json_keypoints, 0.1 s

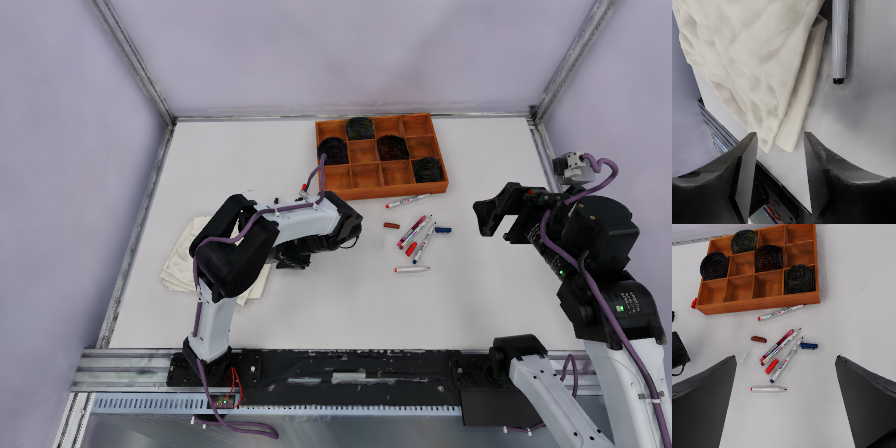R 238 -257 300, 93 18 -32, 11 -97 -23, 83. L 240 193 57, 21 72 -66, -1 -67 -74, 37. Camera -112 15 858, 49 3 -87, 1 -100 -3
{"right": {"points": [125.8, -278.2, 338.7, 232.1, -207.1, 312.5, 242.9, -306.3, 288.4]}, "left": {"points": [214.6, 106.2, 135.6, 239.9, 173.8, 35.7, 240.4, 211.9, 77.6]}}

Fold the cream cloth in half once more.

{"right": {"points": [125.8, -278.1, 338.8, 232.1, -207.1, 312.5, 242.9, -306.3, 288.5]}, "left": {"points": [218.2, 103.5, 135.9, 235.6, 180.0, 41.0, 238.5, 213.9, 85.0]}}
